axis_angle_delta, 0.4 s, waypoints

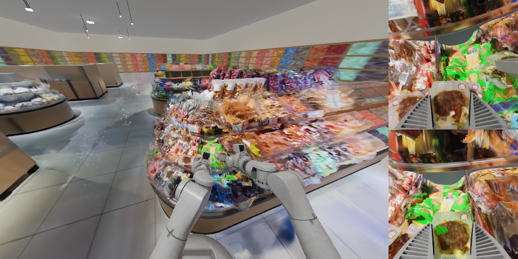R 576 -179 1007, 81 20 -54, 18 -98 -9, 66. L 531 -28 1003, 83 -7 -56, -19 -97 -17, 65. Base. Camera 53 25 1551, 84 -1 -55, 0 -100 1

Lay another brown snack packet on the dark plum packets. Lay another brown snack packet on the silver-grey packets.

right position: -7.4 -4.7 0.1; rotation: -0.66 -0.25 -0.71 13.7; gripper: 6.4
left position: -4.2 10.1 -0.3; rotation: -0.95 0.10 -0.31 6.4; gripper: 6.3
base: 0.0 0.0 0.0
